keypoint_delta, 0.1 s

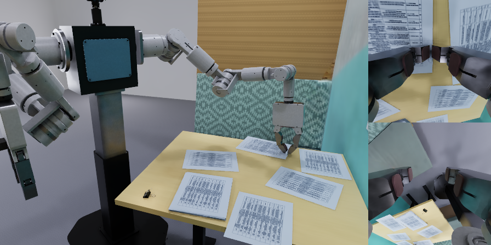R -493 471 710, 2 100 1, -62 0 78, 101. L 572 658 1322, 8 99 -6, 82 -10 -56, 15. Base. Head 16 51. Camera 672, 0 34 94, 100 0 0

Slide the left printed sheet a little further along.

R500500500500500500500500500 L500499499497501502505500497 B500500500
